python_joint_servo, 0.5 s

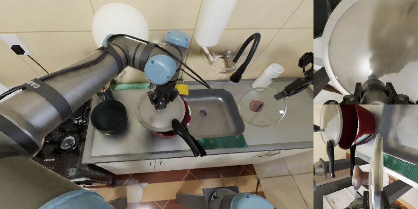R joints -121 -108 -81 -119 119 -57, 389 -554 367, -18 69 -70, 17 -68 -71, 18. L joints -118 -109 -87 -89 91 -42, 421 -57 286, -18 14 -97, 22 -96 -18, 37. Camera 88 4 862, 51 -7 -86, -8 -100 3
right.servo_j([-2.119, -1.893, -1.406, -2.074, 2.075, -0.994])
right.gripper.move(0.018)
left.servo_j([-2.053, -1.897, -1.516, -1.558, 1.595, -0.728])
left.gripper.move(0.037)

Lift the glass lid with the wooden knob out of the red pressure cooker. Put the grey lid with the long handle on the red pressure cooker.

right.gripper.move(0.000)
left.servo_j([-2.105, -1.995, -1.454, -1.524, 1.569, -0.830])
left.gripper.move(0.000)
